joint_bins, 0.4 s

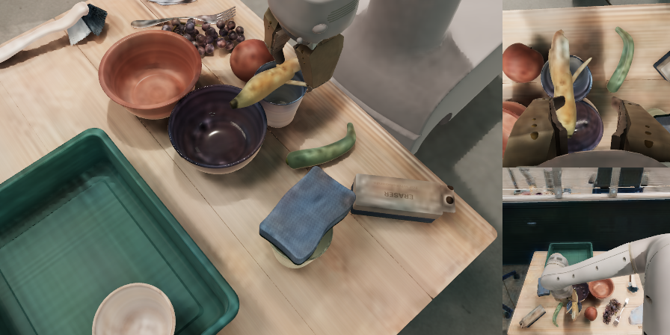R joints 2 36 64 104 -37 67 -94, 438 74 150, 0 -4 -100, 9 100 -4, 74. Camera 731 315 597, -30 -34 -89, -74 67 0

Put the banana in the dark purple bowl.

114 125 132 129 131 124 106 124
